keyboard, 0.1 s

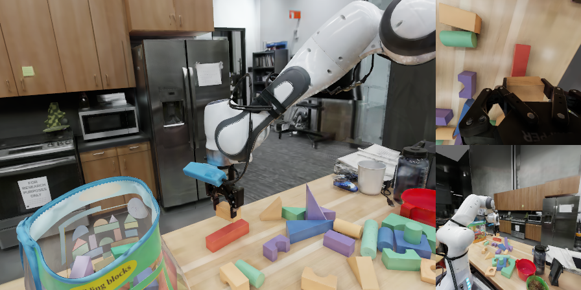R -9 431 723, -1 100 -1, -71 0 71, 70. Camera 531, -2 28 96, 100 7 0

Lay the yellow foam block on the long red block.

> x40
